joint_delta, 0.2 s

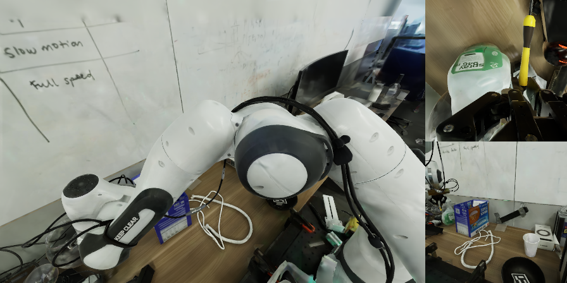R joints 33 49 13 -87 -14 149 -8, 546 538 198, 13 18 -97, -86 51 -2, 11. Camera 109 394 836, 63 -49 -60, -63 -77 -3

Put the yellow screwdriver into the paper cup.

R509363484395504464593489
